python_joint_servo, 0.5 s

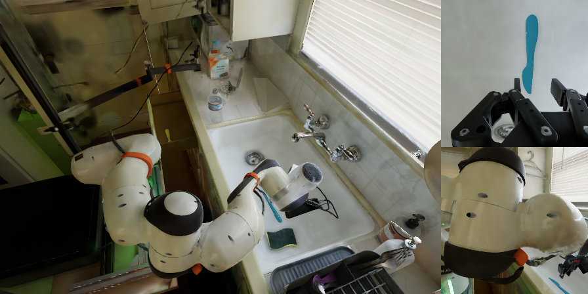R joints -80 79 71 -111 -70 119 -72, 563 -90 99, -1 28 -96, -100 -4 0, 44. Camera 179 -520 1008, 18 65 -74, 96 -27 0
arm.servo_j([-1.395, 1.379, 1.241, -1.933, -1.216, 2.073, -1.250])
arm.gripper.move(0.044)

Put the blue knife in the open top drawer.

arm.servo_j([-1.395, 1.403, 1.244, -1.904, -1.195, 2.048, -1.303])
